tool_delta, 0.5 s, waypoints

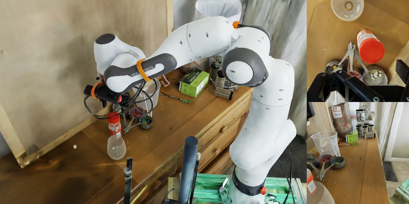R -161 920 884, -1 100 2, -94 -2 35, 81. Camera 1091, 0 71 71, 100 0 0

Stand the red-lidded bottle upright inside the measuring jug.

R506505553503502500499
